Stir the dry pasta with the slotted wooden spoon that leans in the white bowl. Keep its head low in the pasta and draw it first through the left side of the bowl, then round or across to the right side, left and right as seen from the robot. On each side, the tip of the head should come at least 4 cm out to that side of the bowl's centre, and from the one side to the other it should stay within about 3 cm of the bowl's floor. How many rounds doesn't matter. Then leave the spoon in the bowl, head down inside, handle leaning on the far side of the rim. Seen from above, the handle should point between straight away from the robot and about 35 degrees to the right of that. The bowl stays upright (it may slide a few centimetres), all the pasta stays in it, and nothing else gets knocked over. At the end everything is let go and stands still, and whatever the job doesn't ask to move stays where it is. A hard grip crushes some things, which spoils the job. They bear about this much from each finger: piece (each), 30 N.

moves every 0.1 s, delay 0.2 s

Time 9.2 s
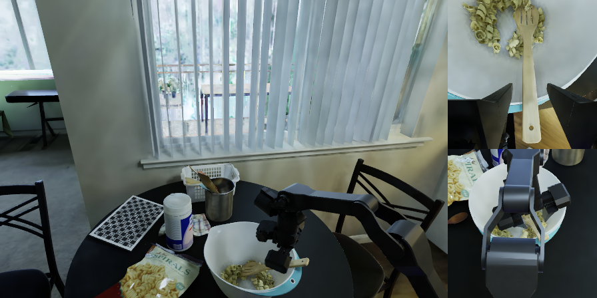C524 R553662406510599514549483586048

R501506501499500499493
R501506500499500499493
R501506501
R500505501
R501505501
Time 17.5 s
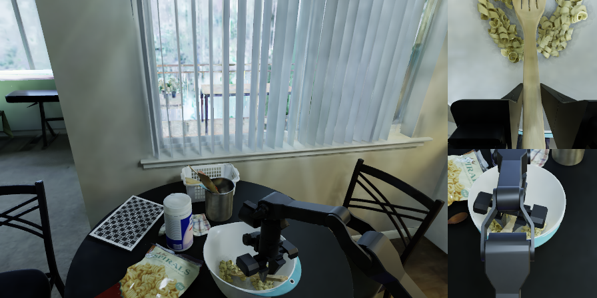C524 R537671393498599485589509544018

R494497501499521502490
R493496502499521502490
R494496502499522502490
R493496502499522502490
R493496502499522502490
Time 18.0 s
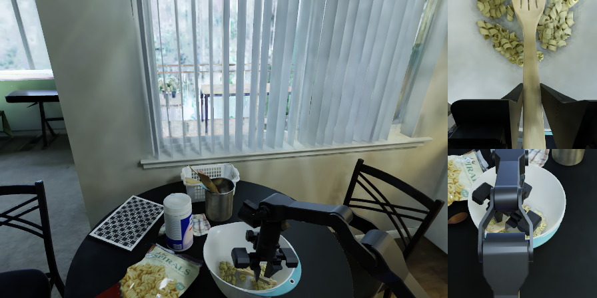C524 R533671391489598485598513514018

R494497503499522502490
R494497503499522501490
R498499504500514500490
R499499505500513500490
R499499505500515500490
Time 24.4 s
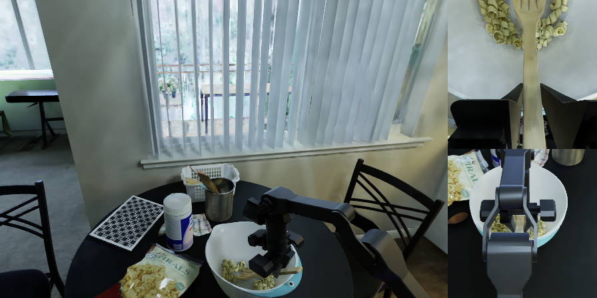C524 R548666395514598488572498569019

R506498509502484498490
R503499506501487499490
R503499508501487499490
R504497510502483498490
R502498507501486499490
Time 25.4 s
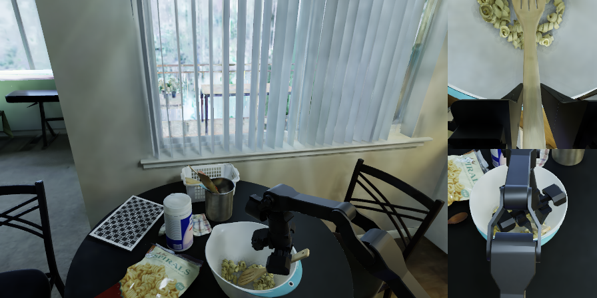C524 R554665405524597502530490595018

R499497508502487499490
R498496509502487499490
R499496511502484498490
R498496509502486498490
R497497509502486498490
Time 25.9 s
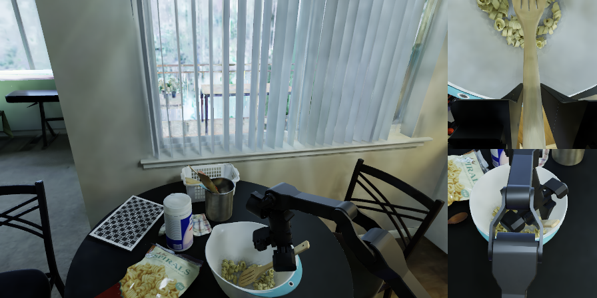C524 R555664411526596510509488599018

R497496512502484498490
R497497509502487499490
R495498508502487499490
R494497511502483498490
R492496513502479497490
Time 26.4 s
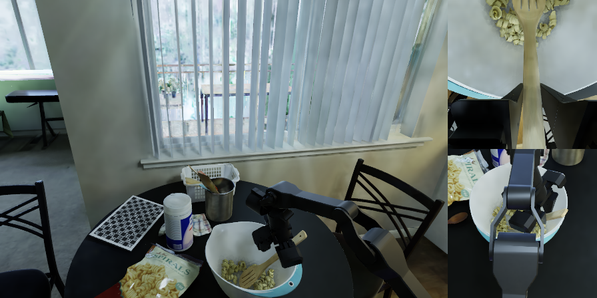C524 R555663417526595519485485598018

R492497514503479497490
R494499508502487498490
R494499508502488498490
R493499511502485497490
R494499508502487498490
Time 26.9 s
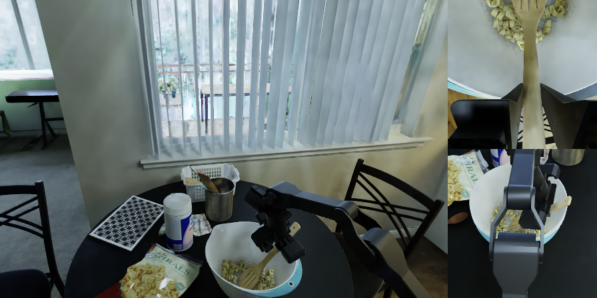C524 R552662423523593528458483589018

R494499509502488498490
R493500511503486497490
R494500509502488497490
R495501509502488497490
R494501511503487496490
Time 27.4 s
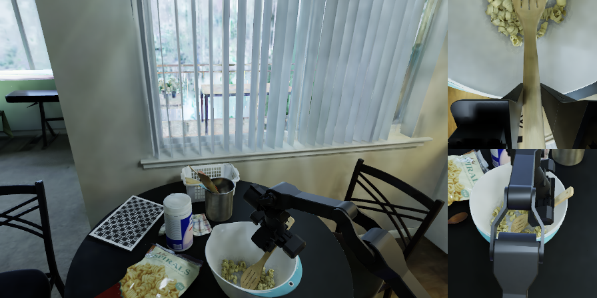C524 R550661428521591536439483578018

R495501509502489497490
R494501509502489497490
R492501511503487496490
R493501509502488496490
R492501509502489497490
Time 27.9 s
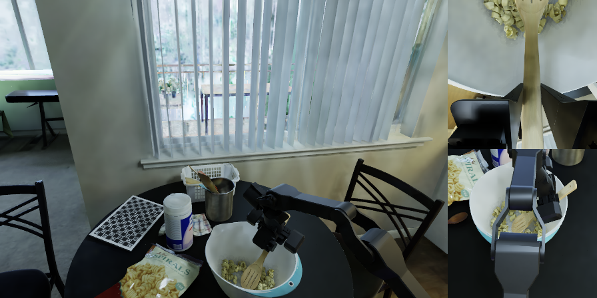C524 R547662434518588544424484563018

R490502510503487497490
R490501509503488497490
R490502508503488497490
R488501509503487497490
R488502508503488498490
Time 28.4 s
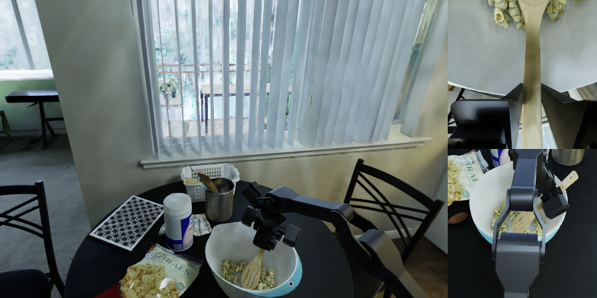C524 R543662439513585551412485546018

R487501507503489498490
R487502507503489498490
R486502506503489498490
R487502505503490498490
R489503504502491498490
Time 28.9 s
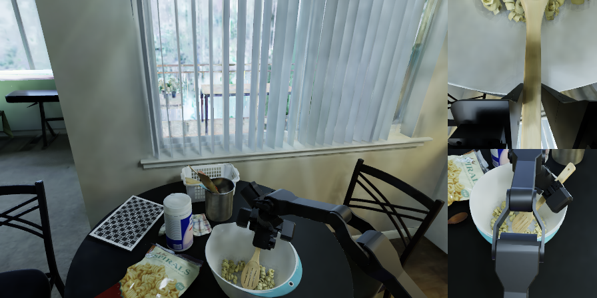C524 R538662443506581558405487528018

R490503504502491498490
R490503503502492498490
R491503502502493498490
R491503502501494499490
R492504501501495499490
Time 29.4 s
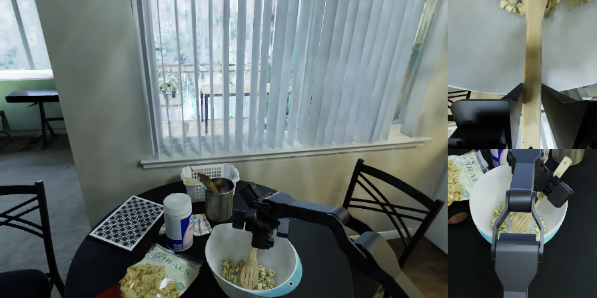C524 R533662446500579562402488515018

R492504500501495499490
R493503500501495499490
R493503501501495499490
R495504500500496499490
R495503500500497499490
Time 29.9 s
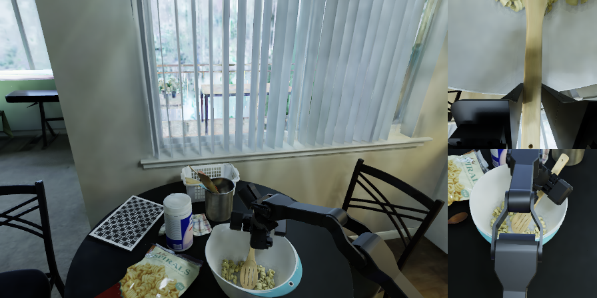C524 R530663447496577564401489507018

R494502499501496500490
R493504500501496499490
R493503500501496499490
R493502500501496500490
R494503500500495499490
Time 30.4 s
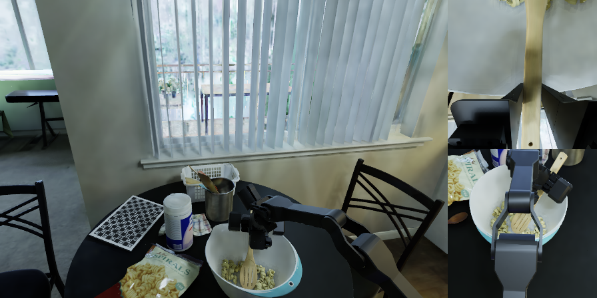C524 R528663448494576565401489502018

R493503500500495499490
R493502499501496500490
R494502499
R496502498
R497500498
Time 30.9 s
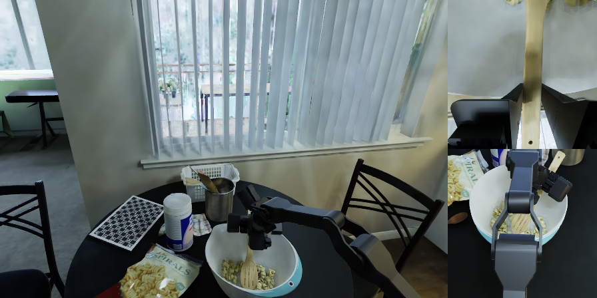C524 R526664449491575566401490497018

R498501498
R497502498
R496500498
R498500499
hold
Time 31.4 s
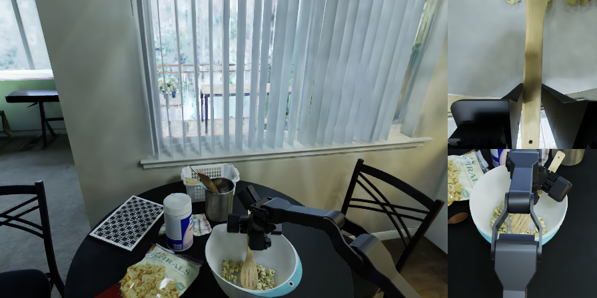C524 R526664449491575566401490497018

hold
hold
R499500499500500500522
R500500500500500500522
R500501499499500500521
hold
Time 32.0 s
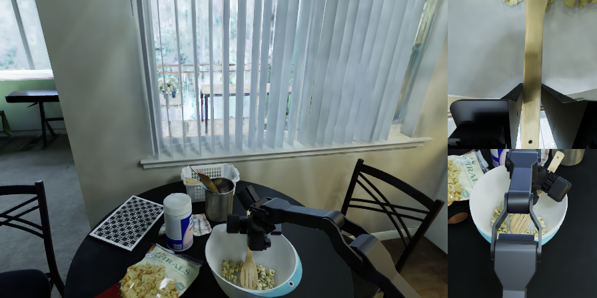C524 R525665448490575566401490496029

hold
hold
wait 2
R500494498
R500490496
R499485494501499500500
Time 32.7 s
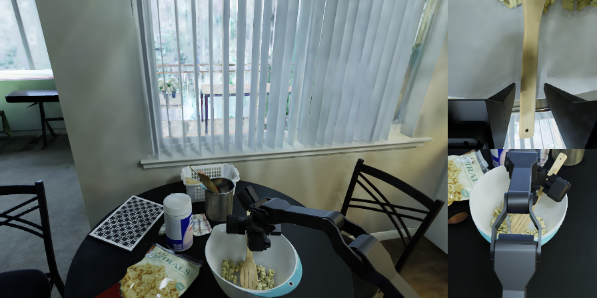C524 R525665448490575565401491496040

R499486493
R500490495
R500489495501500500524
R500487494501500500524
R500485493500500500513
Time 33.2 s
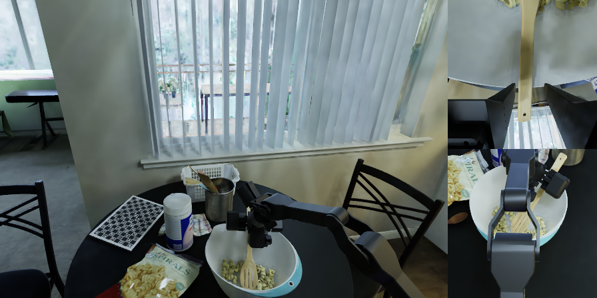C524 R525659446489575566401490495040

R499485494
R499485494
R500485494
R500488495
R501489494501501500522
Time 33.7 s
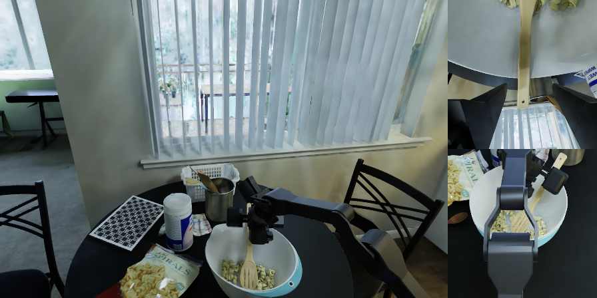C524 R525652443490575566401491495064

R500488493501500500522
R501487493500500500512
R501485494
R500486493
R500486494
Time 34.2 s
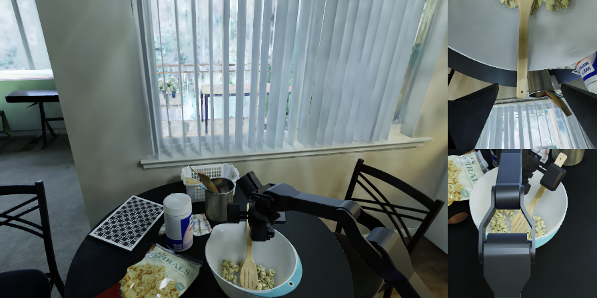C524 R525646440490574566401491495087

R500489494
R501494497
R501498499
hold
hold
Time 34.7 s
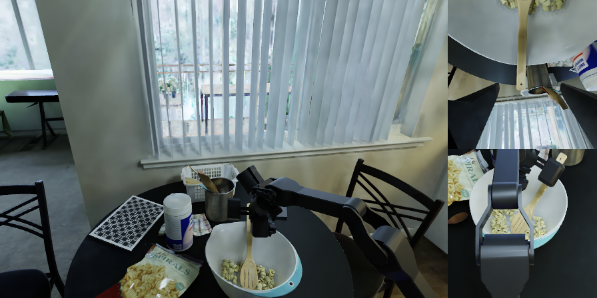C524 R525641437490574566401491495086

hold
hold
hold
hold
hold
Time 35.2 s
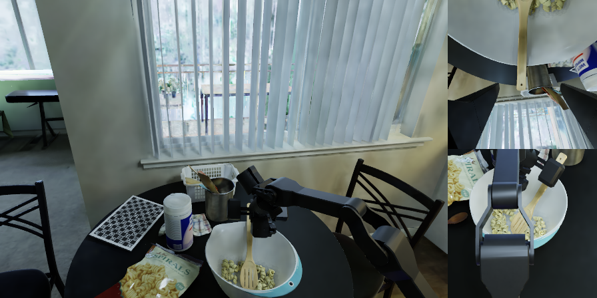C524 R525641437490574566401491495086

hold
hold
hold
hold
hold
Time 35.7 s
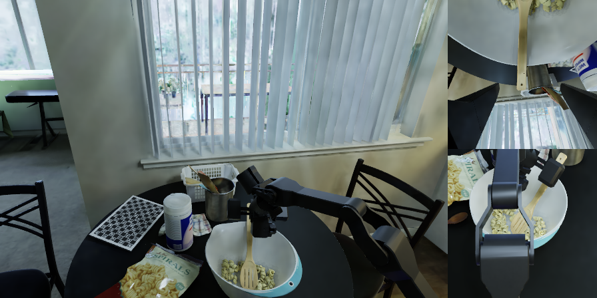C524 R525641437490574566401491495086

hold
hold
hold
hold
hold
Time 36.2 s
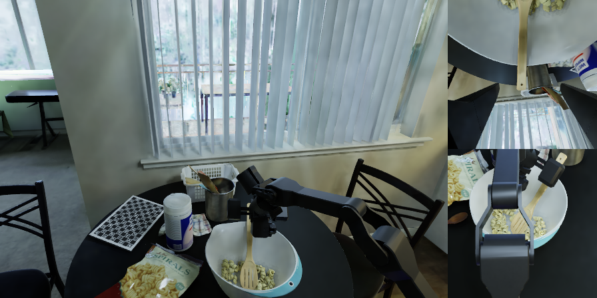C524 R525641437490574566401491495086

done
